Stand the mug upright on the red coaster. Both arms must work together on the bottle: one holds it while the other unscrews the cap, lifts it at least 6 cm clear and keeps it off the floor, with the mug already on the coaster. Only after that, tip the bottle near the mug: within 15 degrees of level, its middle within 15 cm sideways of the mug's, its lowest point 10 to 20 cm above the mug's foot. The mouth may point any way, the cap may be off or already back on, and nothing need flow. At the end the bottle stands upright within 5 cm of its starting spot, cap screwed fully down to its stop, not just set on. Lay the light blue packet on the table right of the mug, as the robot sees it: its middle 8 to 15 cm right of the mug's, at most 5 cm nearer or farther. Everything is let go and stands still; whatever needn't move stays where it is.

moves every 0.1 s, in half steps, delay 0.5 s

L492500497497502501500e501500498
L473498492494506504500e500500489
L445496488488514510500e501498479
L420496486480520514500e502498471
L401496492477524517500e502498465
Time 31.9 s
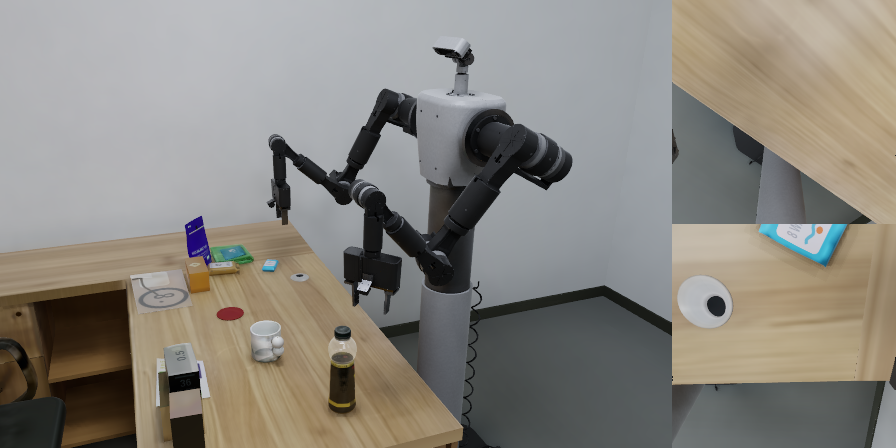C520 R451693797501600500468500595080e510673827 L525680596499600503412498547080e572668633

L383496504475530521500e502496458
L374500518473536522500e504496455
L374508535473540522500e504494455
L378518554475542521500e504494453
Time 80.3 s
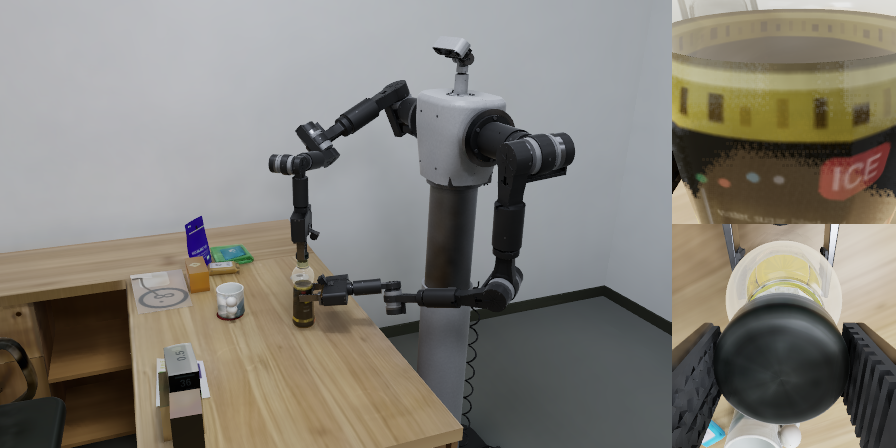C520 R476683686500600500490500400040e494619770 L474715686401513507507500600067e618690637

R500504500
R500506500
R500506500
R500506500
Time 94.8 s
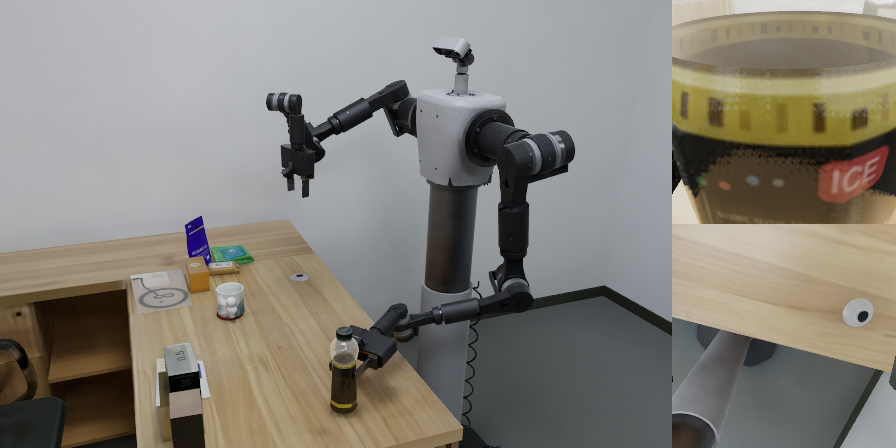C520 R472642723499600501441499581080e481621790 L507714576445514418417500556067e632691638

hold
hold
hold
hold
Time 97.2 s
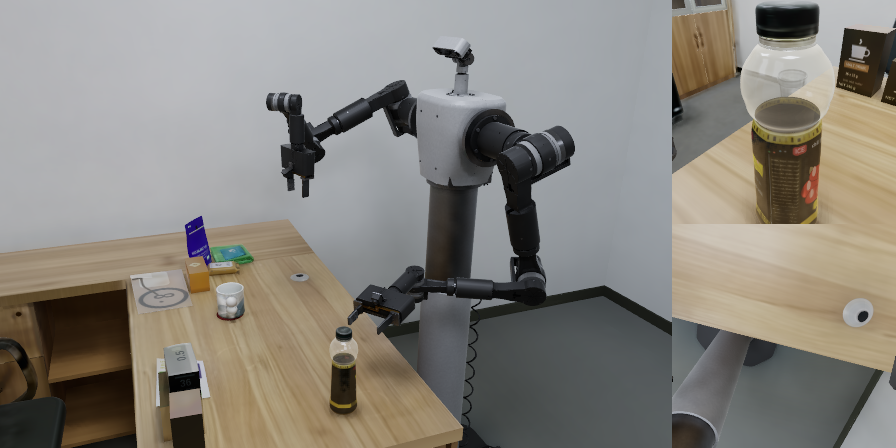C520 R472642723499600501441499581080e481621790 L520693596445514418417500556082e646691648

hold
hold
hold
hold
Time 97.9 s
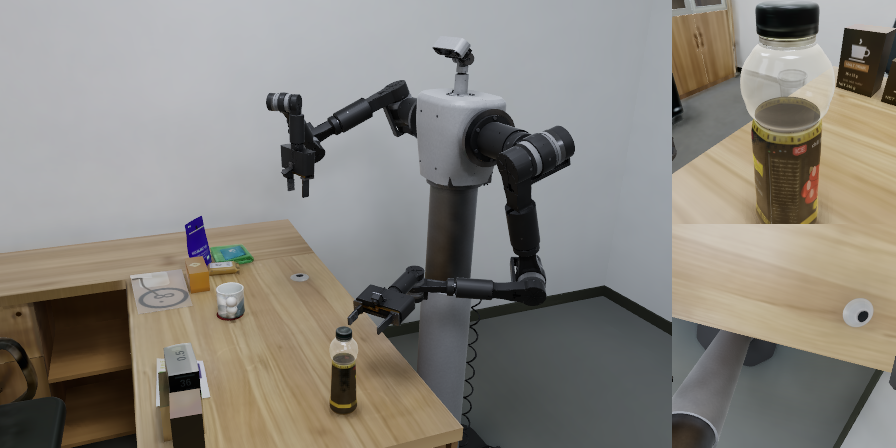C520 R472642723499600501441499581080e481621790 L520693596445514418417500556082e646691648

done
